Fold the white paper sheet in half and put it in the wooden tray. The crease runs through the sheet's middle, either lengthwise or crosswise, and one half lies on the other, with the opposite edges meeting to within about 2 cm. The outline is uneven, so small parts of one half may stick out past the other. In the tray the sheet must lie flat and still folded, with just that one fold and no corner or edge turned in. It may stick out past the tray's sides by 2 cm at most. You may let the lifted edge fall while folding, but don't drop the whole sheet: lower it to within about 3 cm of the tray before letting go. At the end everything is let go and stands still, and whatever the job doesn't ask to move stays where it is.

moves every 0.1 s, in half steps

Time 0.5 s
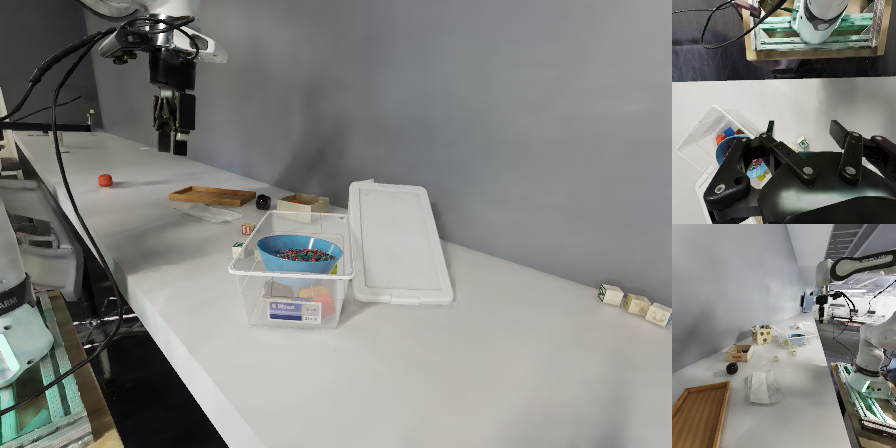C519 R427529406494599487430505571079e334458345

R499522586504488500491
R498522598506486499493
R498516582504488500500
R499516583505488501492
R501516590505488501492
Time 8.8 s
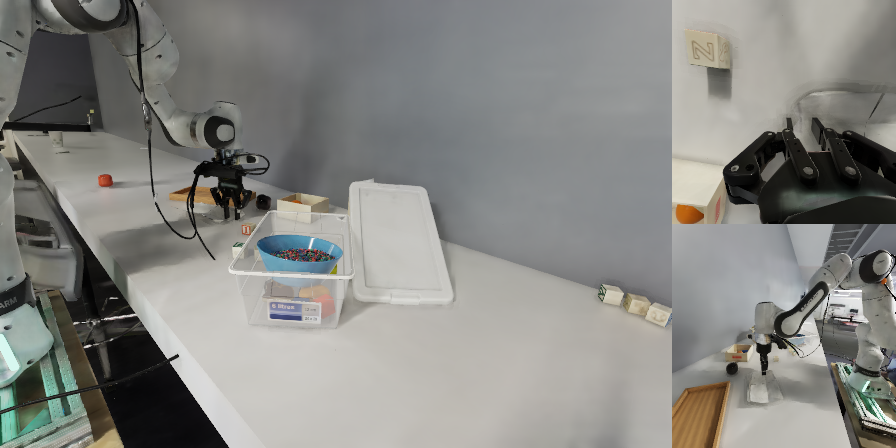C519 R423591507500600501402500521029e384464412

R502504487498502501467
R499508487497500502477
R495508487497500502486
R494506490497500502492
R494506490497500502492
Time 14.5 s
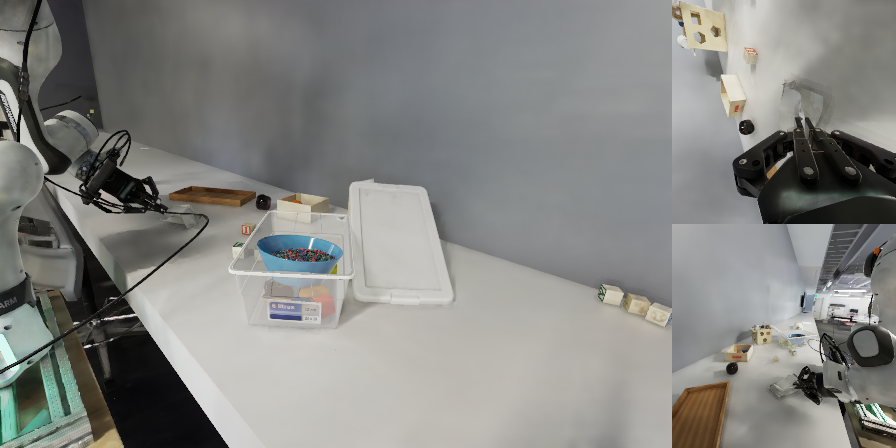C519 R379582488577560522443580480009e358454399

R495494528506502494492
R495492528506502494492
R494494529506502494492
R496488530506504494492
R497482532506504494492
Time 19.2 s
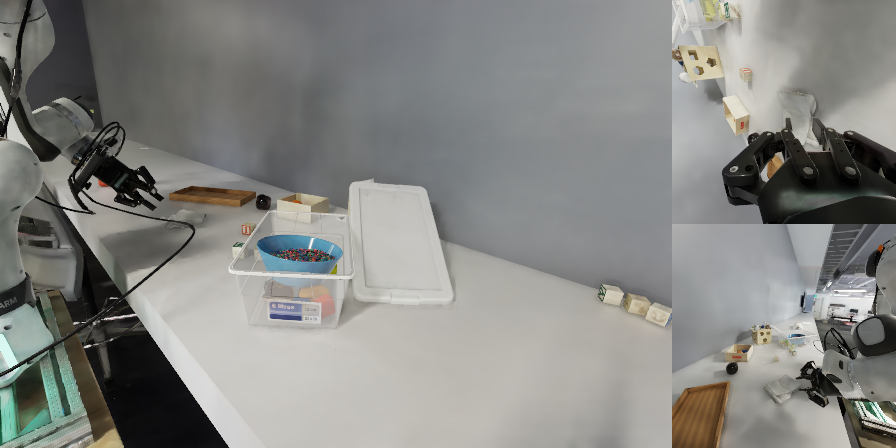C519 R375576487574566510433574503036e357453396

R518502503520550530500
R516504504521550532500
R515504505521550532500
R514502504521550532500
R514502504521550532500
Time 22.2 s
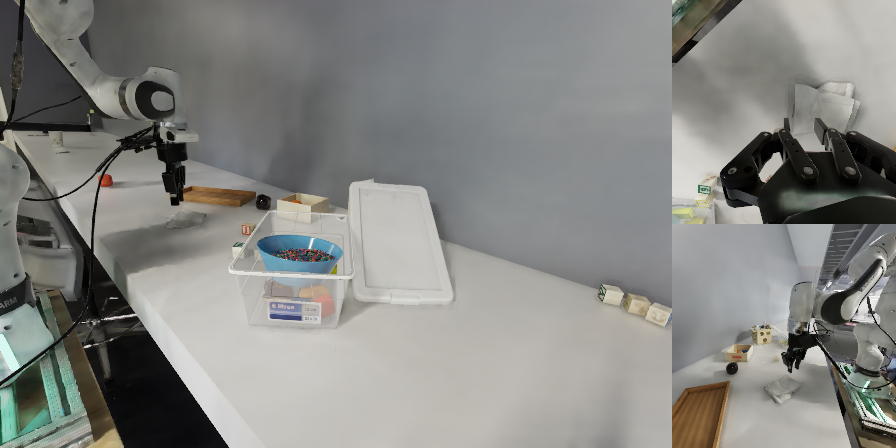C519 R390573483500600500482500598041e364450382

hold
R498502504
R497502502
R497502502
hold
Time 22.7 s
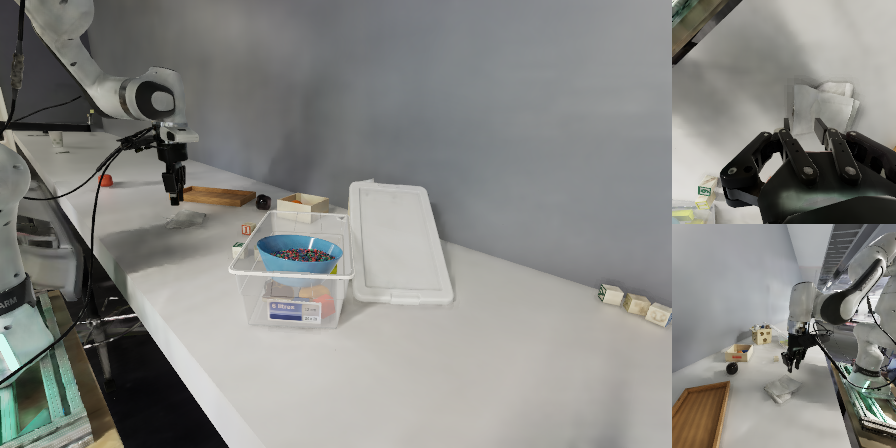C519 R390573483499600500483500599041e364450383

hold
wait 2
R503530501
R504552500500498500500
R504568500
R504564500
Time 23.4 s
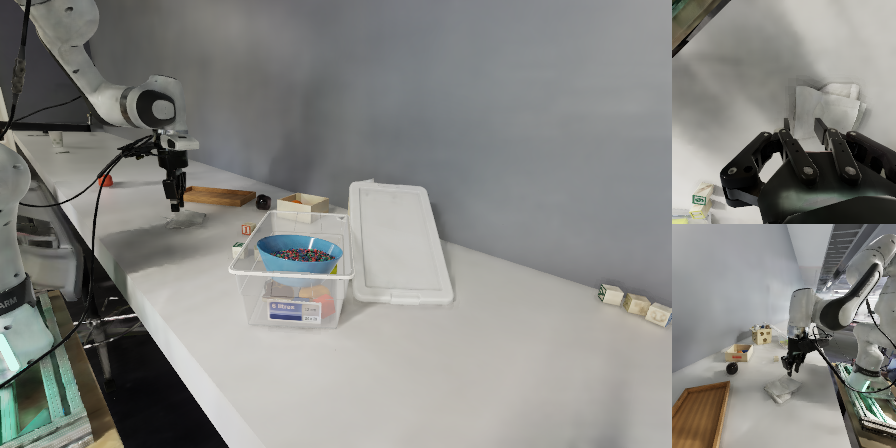C519 R390579483499600501483499599041e365451385

R505556501
R507544500
R508534502499496498500
R507528500
R507524500
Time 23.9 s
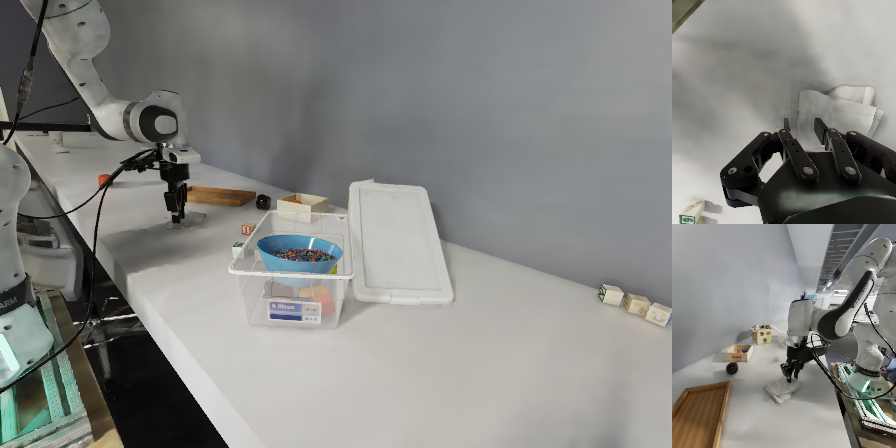C519 R390587483498600500483500599041e367452391

R509518499501494497500
R509518499501494497500
R509518499501494497500
R509520499500494496500
R509516499498494497460
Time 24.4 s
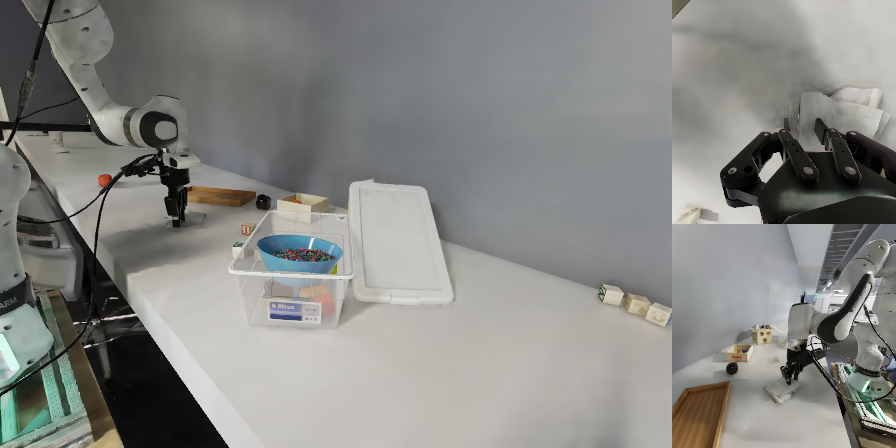C519 R390590483498600501483499599040e368452392

R509510499498494497460
R511506498498494497462
R509508495496494498472
R508510493496494498480
R507514492496494498488
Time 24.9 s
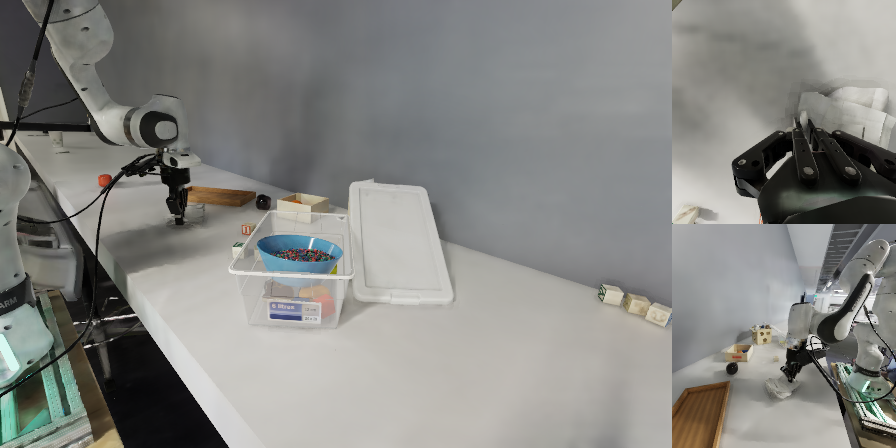C519 R390589484499600502483498599011e368452392

R507514492496494498490
R507514492496494498490
R505512493496496498490
R505512493
R503512494
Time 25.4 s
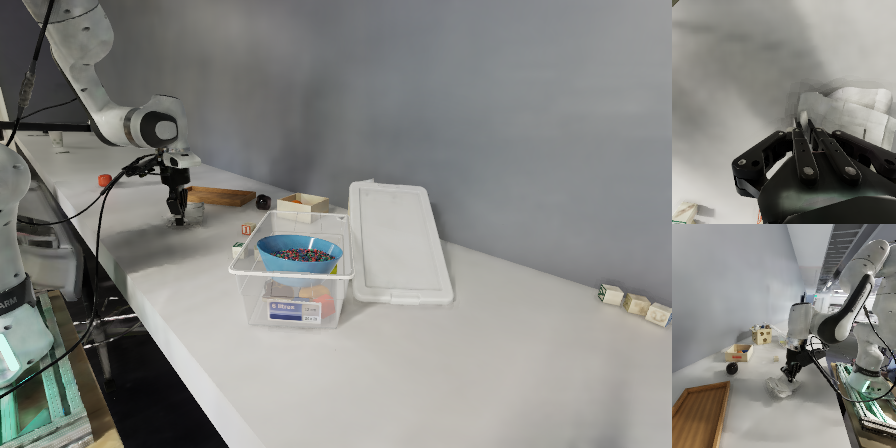C519 R391589484500600502481498598011e368452392

R503512494
R503512494
R503512494
R503512494
R503512494
R503512494
R503512494
R503512494
R503512494
R503512494
R503512494
R503512494
R503512494
R503512494
R503512494
R504480495
R503450498
R506414515497484499490
R506380531499468498490
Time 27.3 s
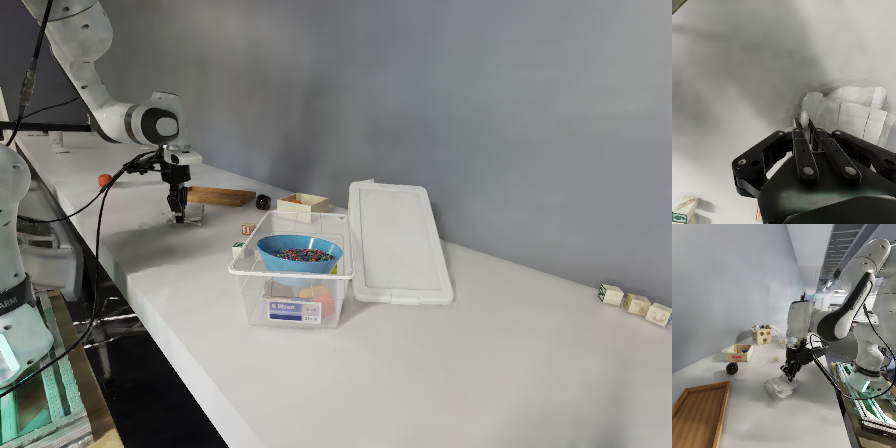C519 R391586484500600501478499597011e368452392

R508354558502458496490
R508342578504456495490
R505370589504458495490
R505400594502458496490
R505436580501466497490
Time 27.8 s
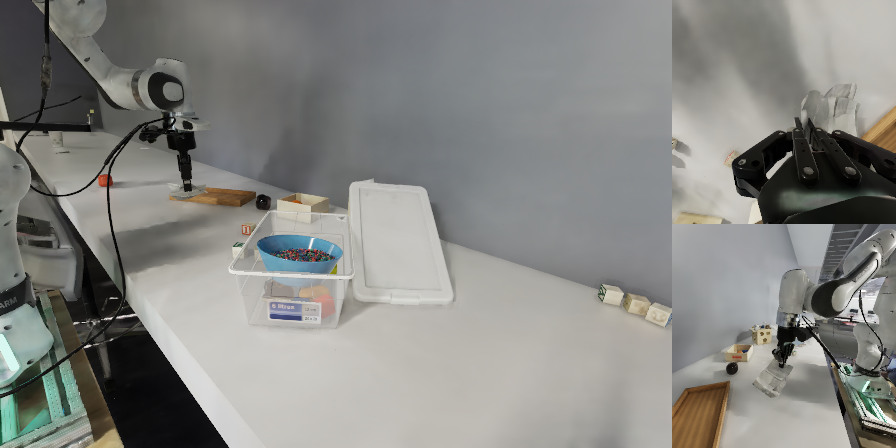C519 R393565498502600504454497589011e366452390

R504462583498460497490
R505476589500454496490
R507484600500454496490
R507484609501458497490
R507484613501460497490
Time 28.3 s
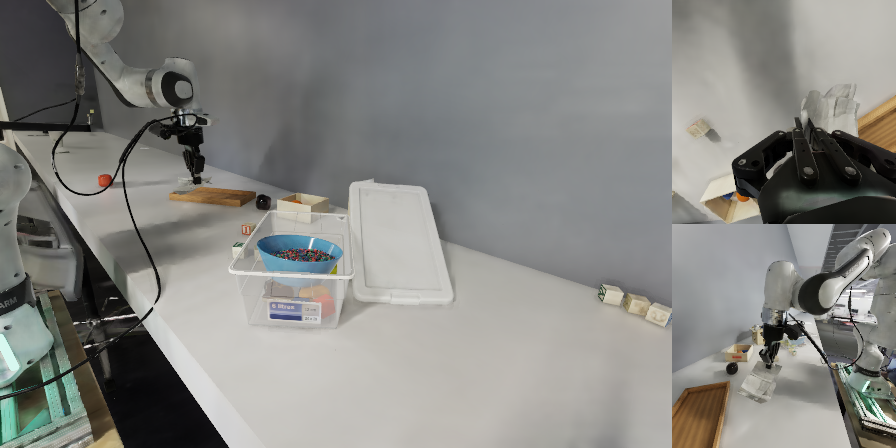C519 R395564512503600507432497574011e369455400

R505484589499470498490
R505482589499472498490
R505482594499470498490
R506478603501466497490
R505478585501474497490
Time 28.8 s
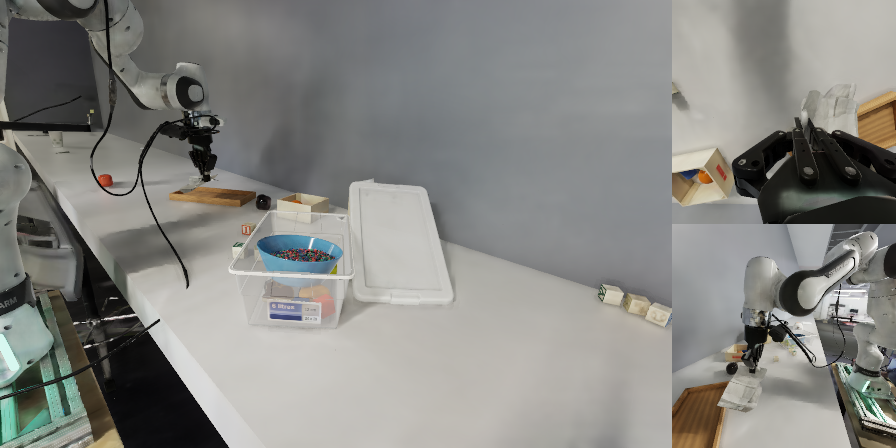C519 R396565528503600508420498560011e373461411

R505480589501472497490
R505480594501470497490
R507478604501466497490
R504478588499474498490
R506480591499472498490
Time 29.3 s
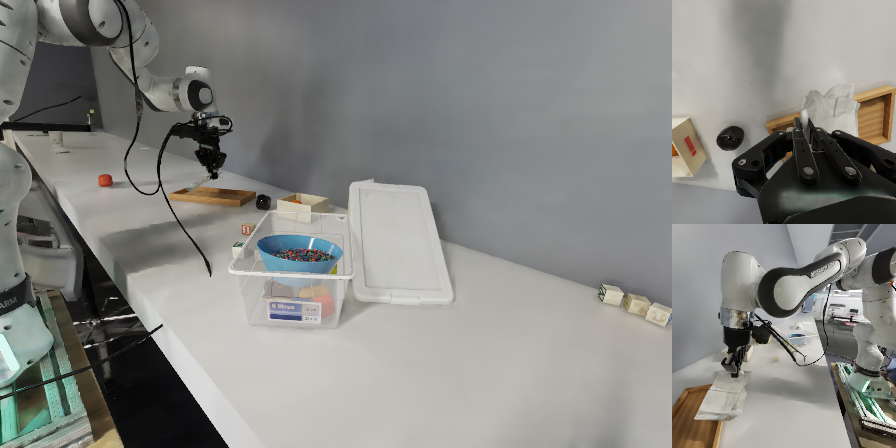C519 R398566542503599510411499545011e376469422

R506480595501470497490
R506478603501468497490
R504476588501474497490
R503478581502476499490
R503476574502478499490
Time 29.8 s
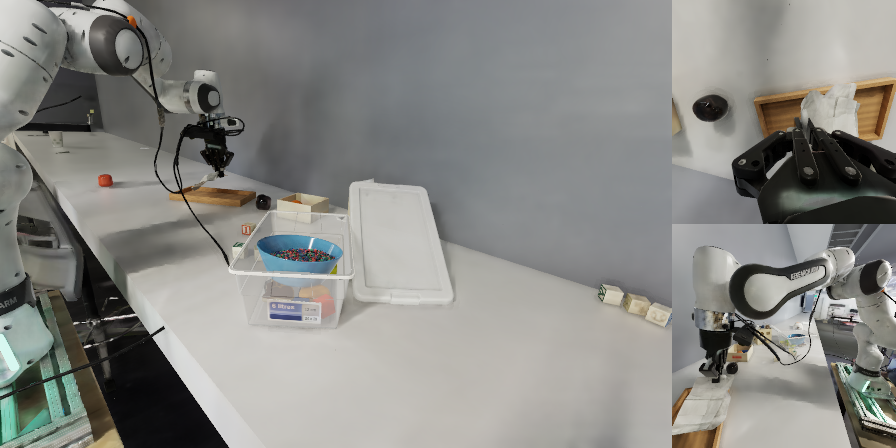C519 R399567555503599511405500530011e378479432

R504474567502480499490
R503474558502484499490
R501472550502486499490
R502472543502488499490
R500472537502490499490
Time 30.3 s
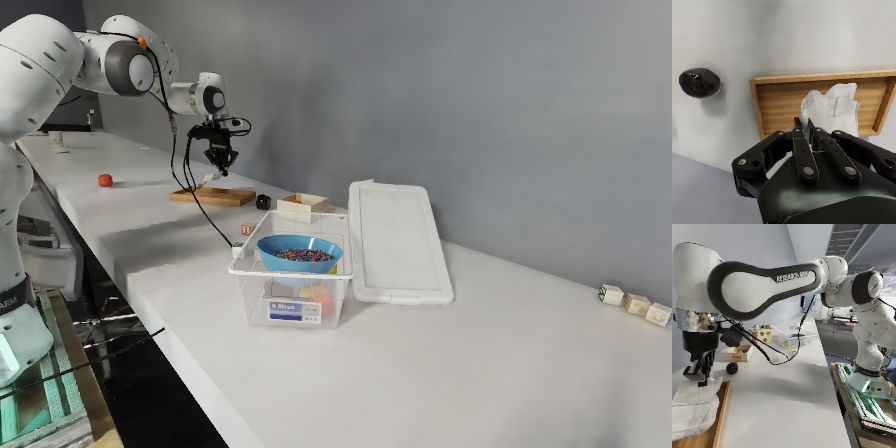C519 R400567563503599512402500521011e379488438

R500472532502490499490
R499472531500492500490
R498470529500492500490
R498470524500492500490
R498470520
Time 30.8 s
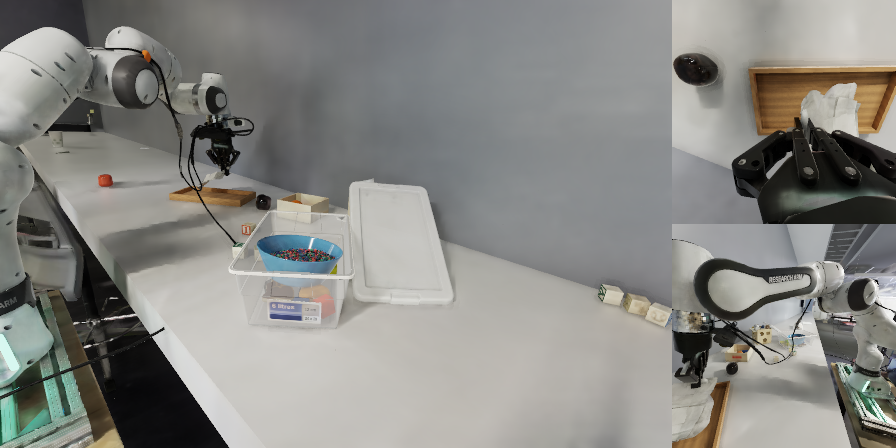C519 R400567567503599511401501517011e379494441

R498472513
R498470508
R497470506
R496470505
R498472504
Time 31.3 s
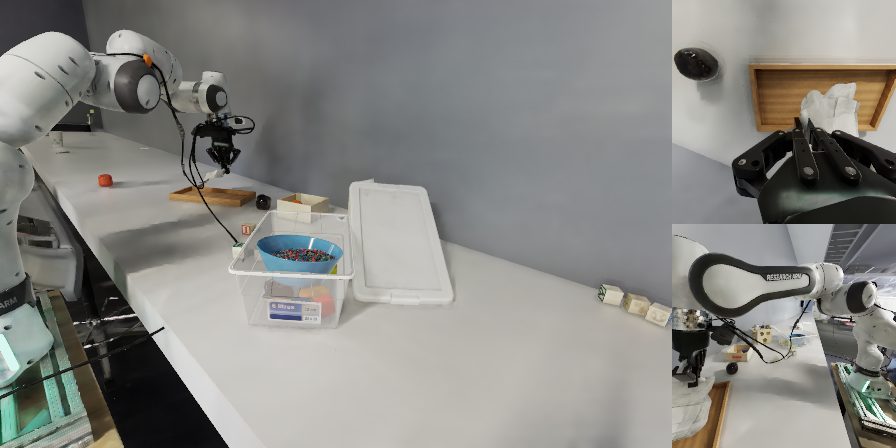C519 R400565568503599512401501516011e379496442

R498482501
R500494500
hold
R500506500
R500504500
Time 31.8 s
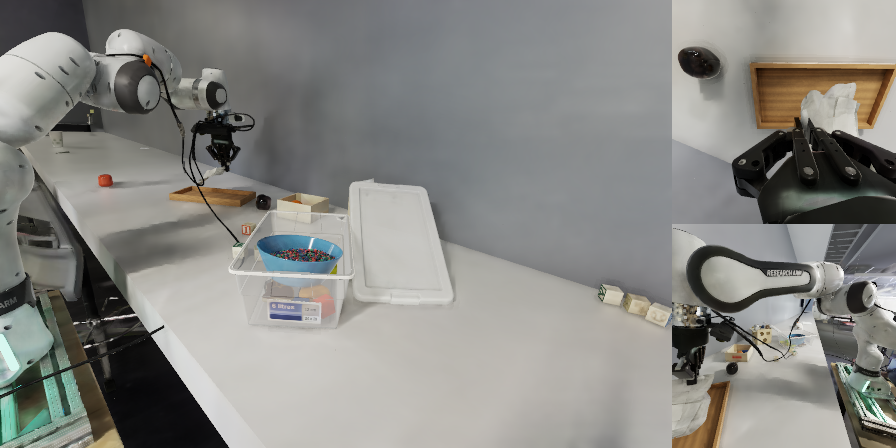C519 R400564569503599512401501515011e379496443

hold
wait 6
R510528497500502500490
R519556494500504500490
R519554494
R522562494
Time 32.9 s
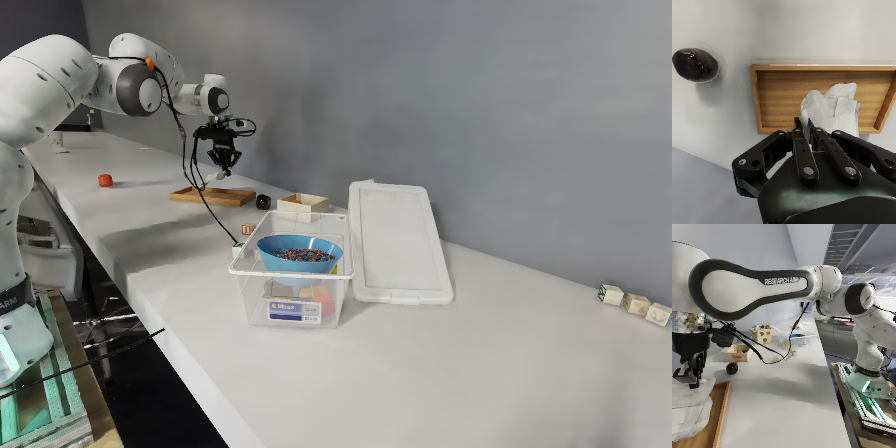C519 R401569568502599511401500516011e380497443

R522560494504504500490
R516546496
R516544496
R513540495
R513538495
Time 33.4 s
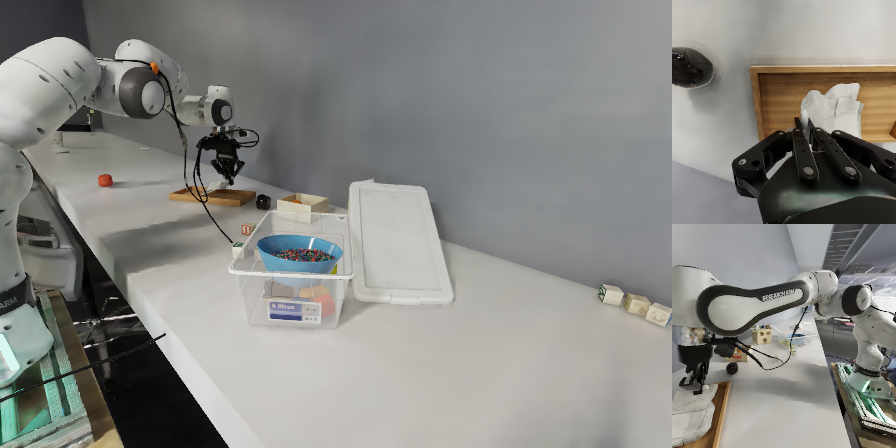C519 R404577568502599511401500517011e381498443

R511528496
R512526498
R512522498
R512524498
R512526498
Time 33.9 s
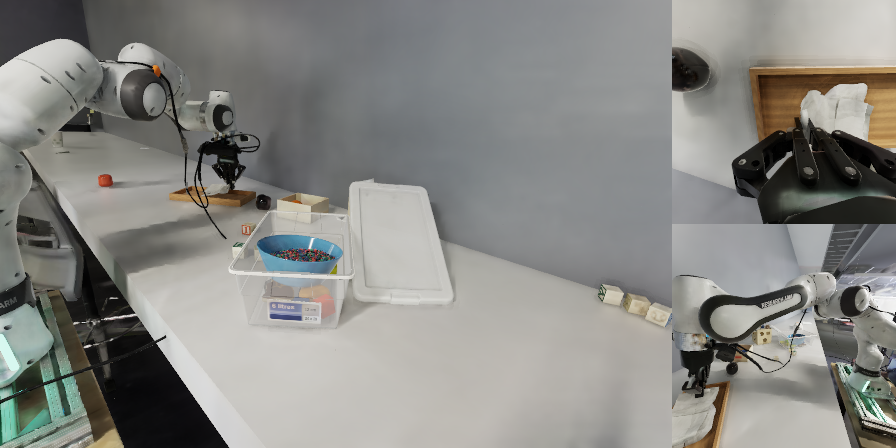C519 R404581567502599511401500517011e382499443

R512526498
R514526497
R512518498
R511512498
R510508497
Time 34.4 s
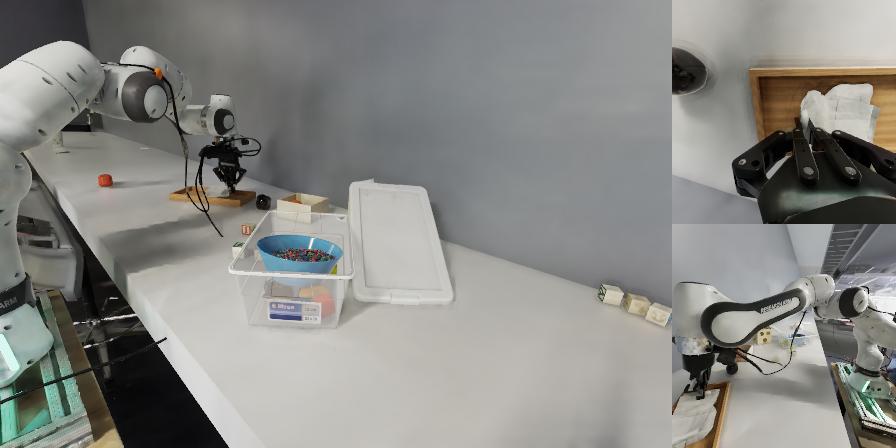C519 R405584567502599511402500517011e382500444

R508506498
R508506498
R508506498
R509506495
R506502494
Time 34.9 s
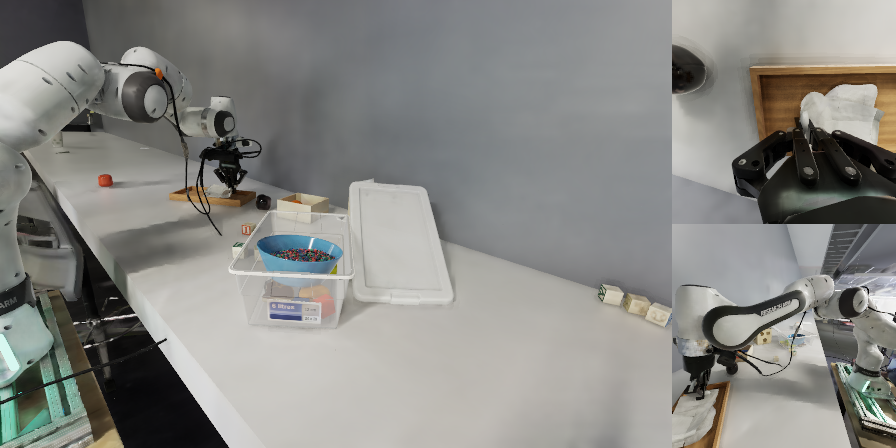C519 R406585568502599513402500517011e382500443

R503496494
R499492494
R499492494
R497494495
R498498497
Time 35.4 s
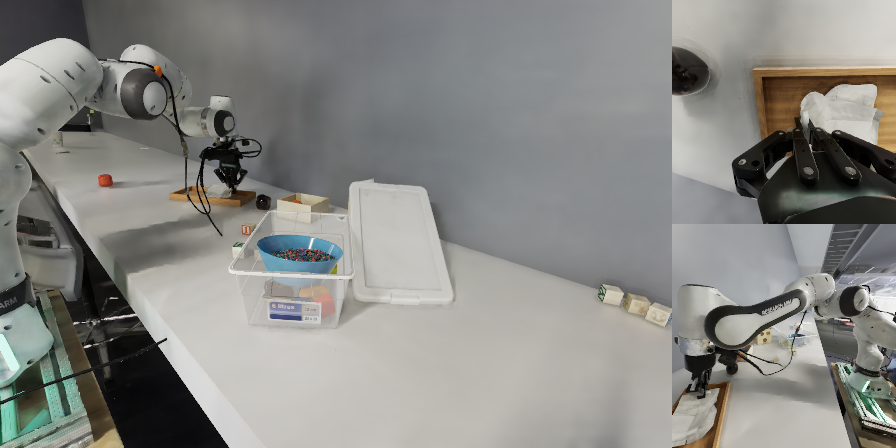C519 R406585567503599513402501517011e382499443

hold
hold
hold
hold
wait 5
R499500503498502501525
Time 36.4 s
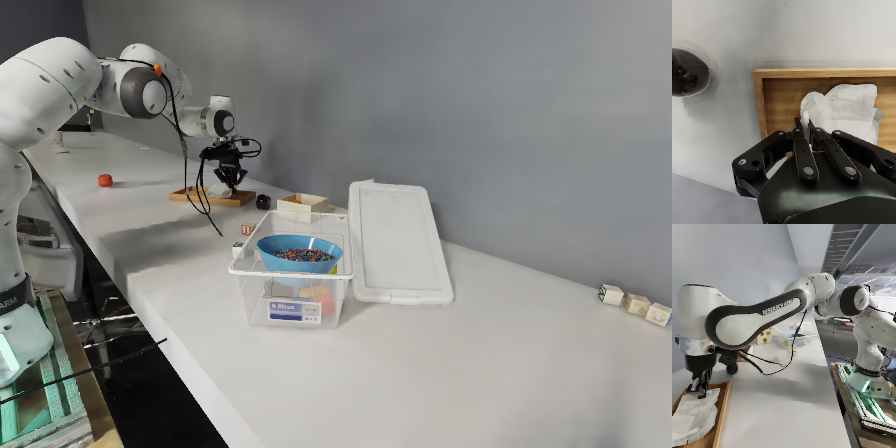C519 R406585567503599512402501517011e382498443

R499500503498502501525
R499500503498502501525
R499500503498502501516
R499500503498502501508
hold
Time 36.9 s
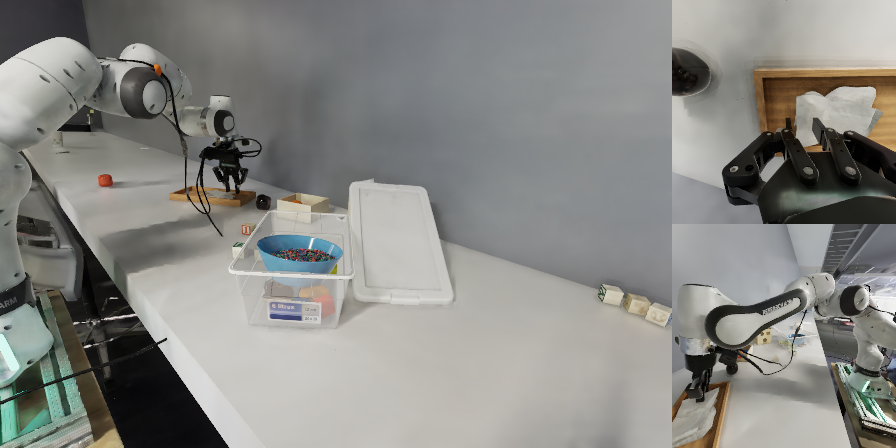C519 R406584567503599512402501517036e382498443

hold
R497502502
R498504504
R498504504
R498504504
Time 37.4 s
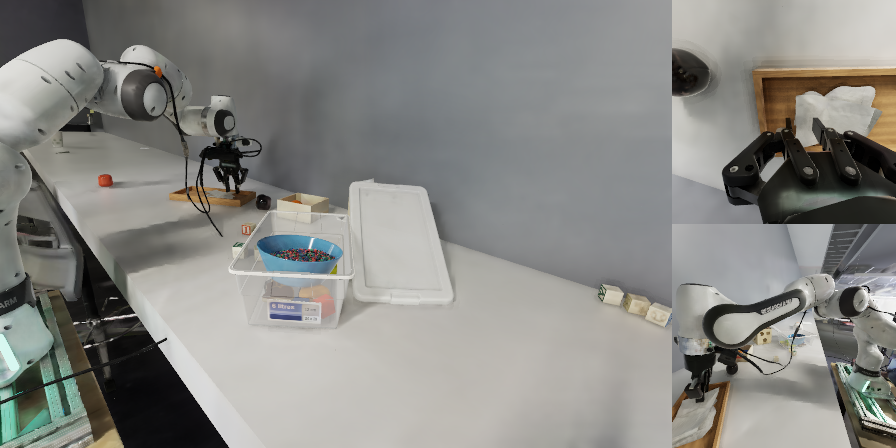C519 R406585567502599512402500518036e382499443

R498502501
R502470499502500499508
R507440496502500499508
R500410496500500500527
R490390494500500500521
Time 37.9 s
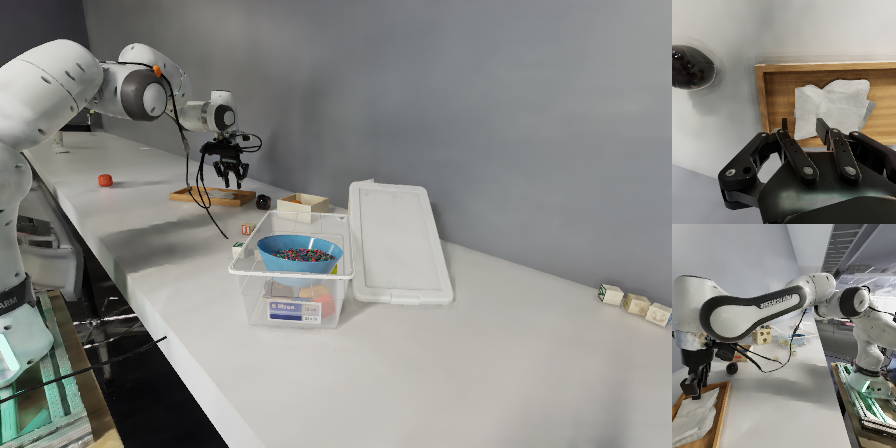C519 R407578568503599512402500519050e382499443

R475378493500498500540
R467376494500498500534
R473412493498498501526
R483450491498500501517
R496482493498500501509
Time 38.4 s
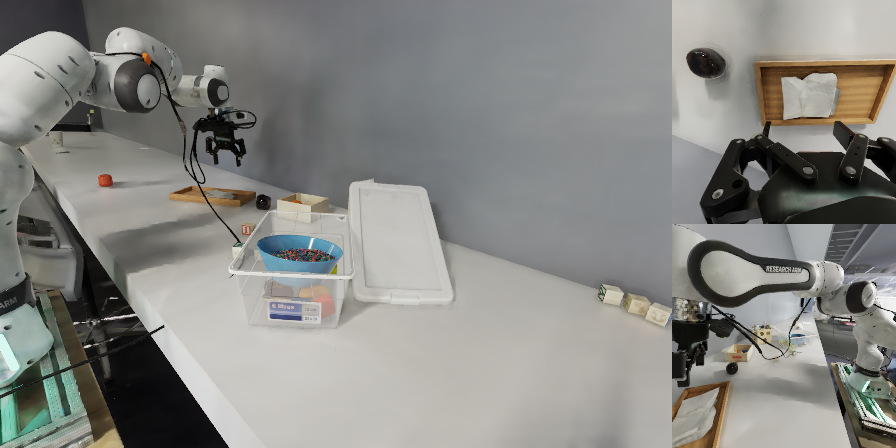C519 R402561569503599513402500518088e379495442

R502500492
R505502493
R504500495
R504500495
R504500495
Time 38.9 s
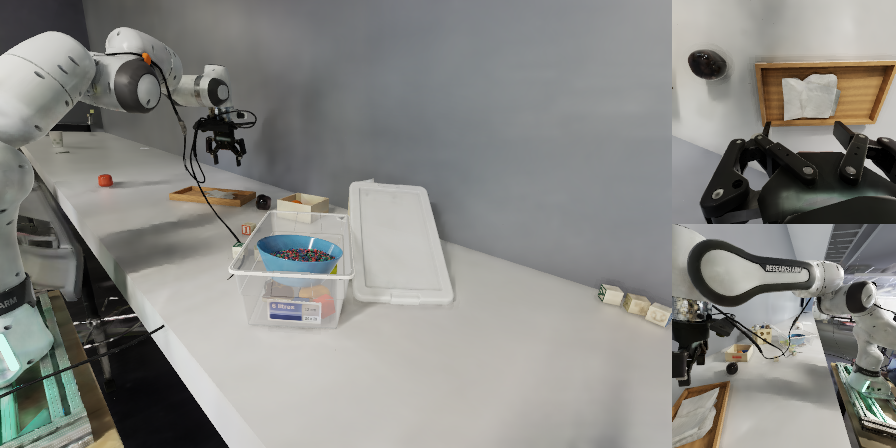C519 R403561568503599512402500518088e379495442

R500500496
R498500497
R496500498
R496500498
R496500498
R496500498
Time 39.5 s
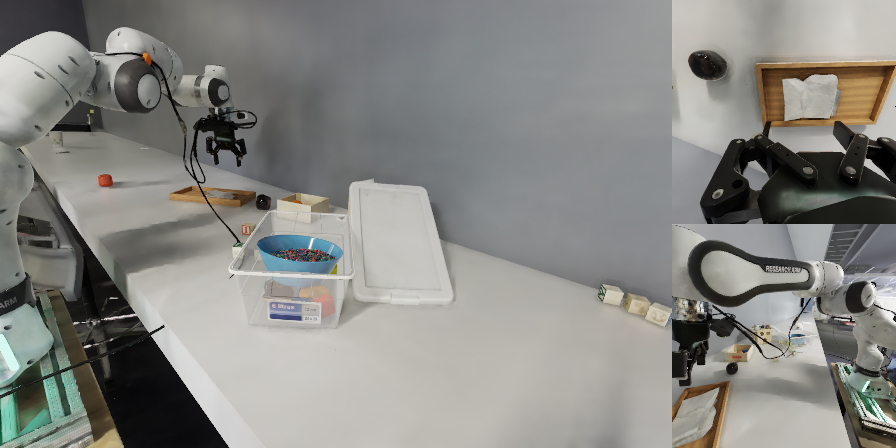C519 R403561568502599512402500518088e379495442

hold
hold
R501496497
R502496499
R502496499
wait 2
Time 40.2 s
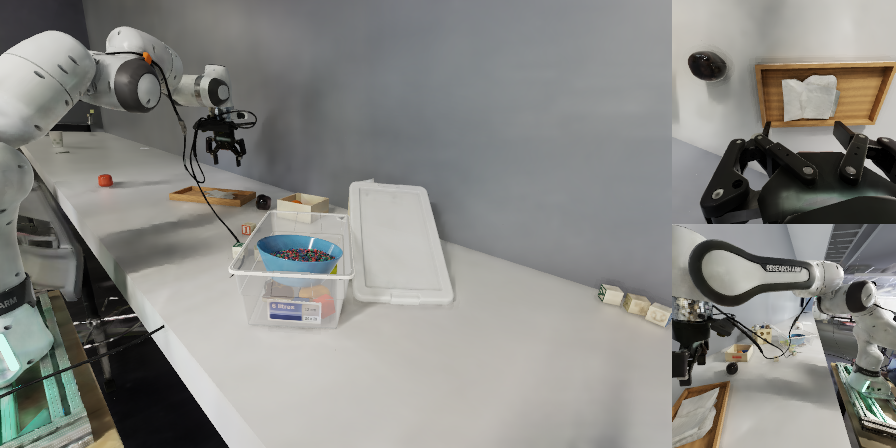C519 R402561568502599512402500518088e380495442

hold
hold
hold
hold
hold
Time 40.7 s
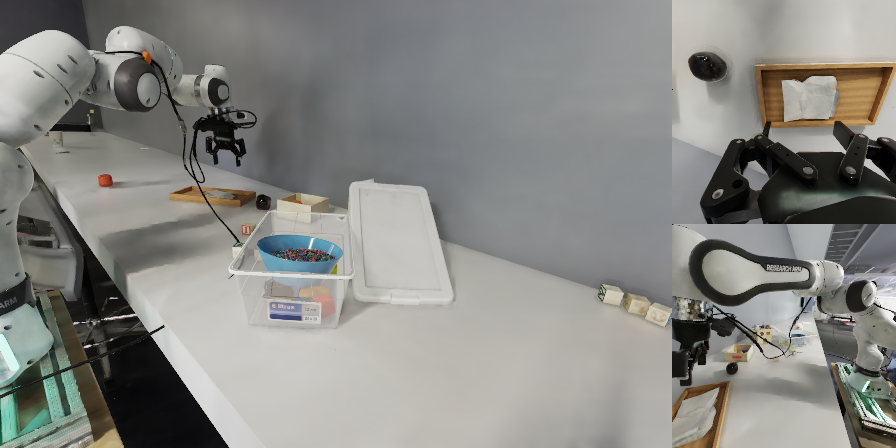C519 R402561567502599512402500518088e380495442

hold
hold
hold
hold
hold
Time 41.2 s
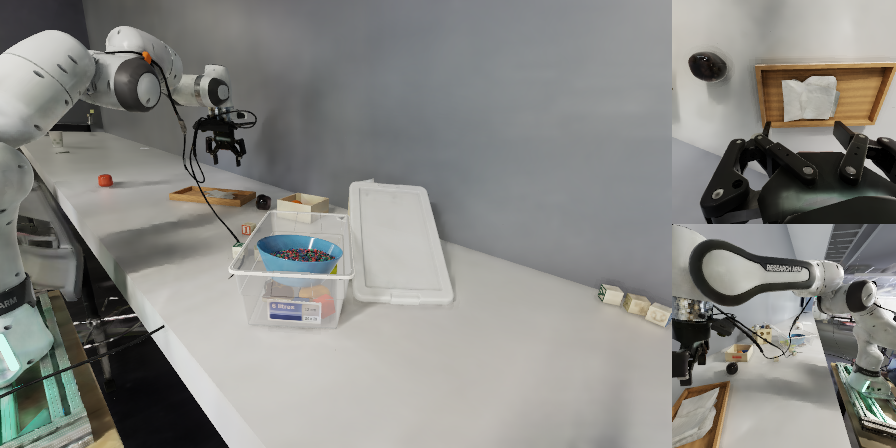C519 R402561567502599512402500518088e380495442

done
